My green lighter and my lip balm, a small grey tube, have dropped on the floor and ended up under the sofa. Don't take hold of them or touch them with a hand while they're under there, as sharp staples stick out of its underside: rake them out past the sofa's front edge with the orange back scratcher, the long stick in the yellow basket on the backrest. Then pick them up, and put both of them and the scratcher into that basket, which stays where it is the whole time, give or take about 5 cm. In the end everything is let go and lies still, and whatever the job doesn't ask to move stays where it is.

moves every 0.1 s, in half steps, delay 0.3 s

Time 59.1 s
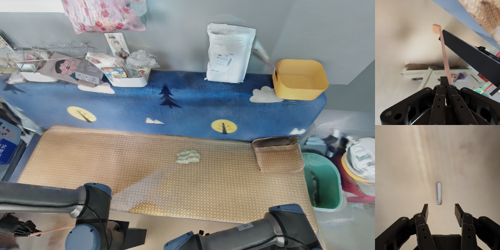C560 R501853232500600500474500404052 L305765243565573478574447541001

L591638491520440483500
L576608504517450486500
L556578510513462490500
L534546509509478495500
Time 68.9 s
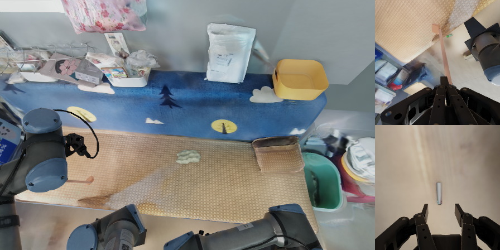C560 R501853232500600500474500404052 L375662291459588478568514428001

L584420541513542502500
L588422540513542502500
L594420534514542500500
L594422532513542499500
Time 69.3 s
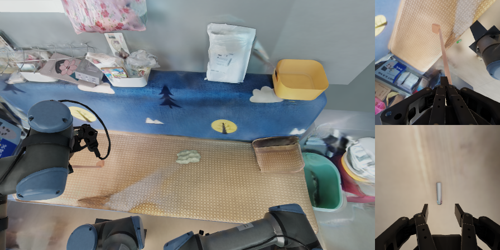C560 R501853232500600500474500404052 L389648300454589498546522414001

L600420526514542497500
L603422523511542497500
L607424516513542496500
L609426512513542496500
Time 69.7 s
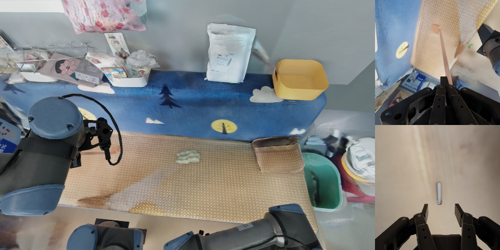C560 R501853232500600500474500404052 L406633306456588518522530407001

L597434506513538496500
L589440503510532496500
L562458501507522496500
L544472499506514497500
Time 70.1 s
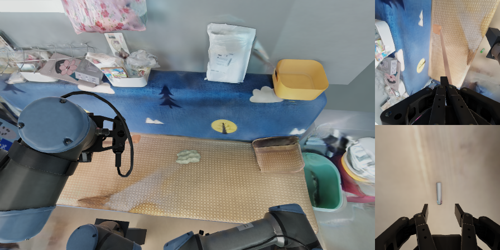C560 R501853232500600500474500404052 L428618309467587537495538408001

L518490499503506500500
L507494499
hold
hold
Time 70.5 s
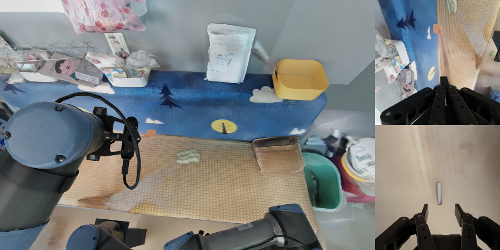C560 R501853232500600500474500404052 L436612309472586543487541410001

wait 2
L508496509500502497500
L533490535501508496500
L572482572503516492500
L612476608506526489500
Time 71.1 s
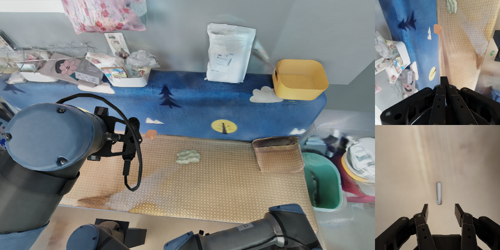C560 R501853232500600500474500404052 L437612309472586544486541410001

L649472637510532485500
L681470659514540483500
L709474674516544482500
L731482680519550482500
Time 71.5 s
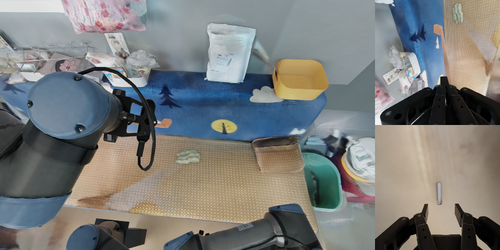C560 R501853232500600500474500404052 L451608323483586549478545413001

L747492679522552482500
L754504672526554484500
L753516656529554484500
L745528637531554486500
